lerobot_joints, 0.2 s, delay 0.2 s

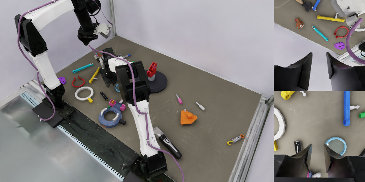R joints 60 131 105 -30 -4 -10, 266 171 47, 18 52 -84, 94 -33 0, 30. L joints -4 90 101 -87 -3 61, 294 325 256, 25 4 -97, -88 -42 -24, 36. Camera -230 -399 776, 54 42 -73, 60 -80 -1
{"right_j1.pos": 59.8, "right_j2.pos": 131.3, "right_j3.pos": 105.2, "right_j4.pos": -30.3, "right_j5.pos": -4.5, "right_j6.pos": -10.1, "right_grip.pos": 35, "left_j1.pos": -4.0, "left_j2.pos": 89.7, "left_j3.pos": 101.0, "left_j4.pos": -86.9, "left_j5.pos": -3.2, "left_j6.pos": 61.2, "left_grip.pos": 42}

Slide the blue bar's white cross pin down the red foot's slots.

{"right_j1.pos": 54.6, "right_j2.pos": 139.3, "right_j3.pos": 120.7, "right_j4.pos": -35.4, "right_j5.pos": -10.9, "right_j6.pos": -18.1, "right_grip.pos": 36, "left_j1.pos": -3.9, "left_j2.pos": 88.8, "left_j3.pos": 102.1, "left_j4.pos": -87.0, "left_j5.pos": -2.5, "left_j6.pos": 60.6, "left_grip.pos": 42}
